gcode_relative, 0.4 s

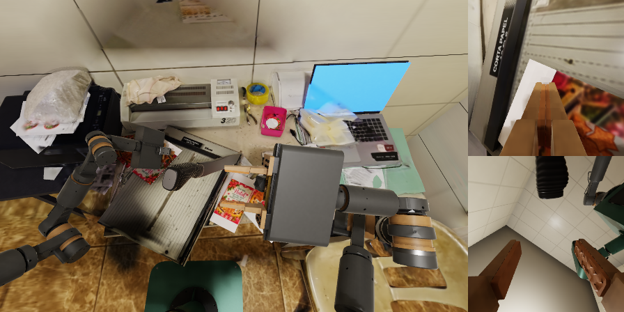R 253 -202 498, 8 99 13, -81 14 -57, 43. L 571 35 57, 30 -53 -80, -89 14 -43, 0. Camera 137 -203 793, 49 -1 -87, -2 -100 0

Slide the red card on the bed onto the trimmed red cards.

T1 G91 G1 X0.0 Y0.0 Z0.0 A0.0 B0.0 C0.0 S43.1
T2 G91 G1 X8.9 Y18.1 Z-0.4
